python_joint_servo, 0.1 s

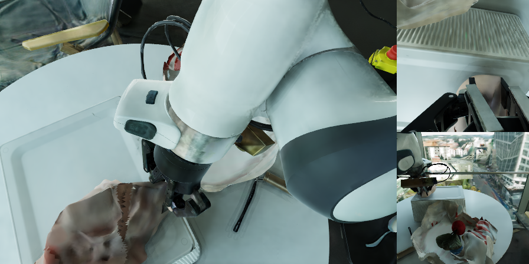R joints 18 14 5 -128 18 165 -35, 587 256 203, 31 26 -91, -66 75 -1, 32. Camera 518 345 621, 4 -46 -89, -100 -9 0
arm.servo_j([0.314, 0.244, 0.095, -2.235, 0.311, 2.877, -0.612])
arm.gripper.move(0.032)

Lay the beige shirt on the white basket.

arm.servo_j([0.278, 0.256, 0.134, -2.230, 0.374, 2.886, -0.688])
arm.gripper.move(0.000)
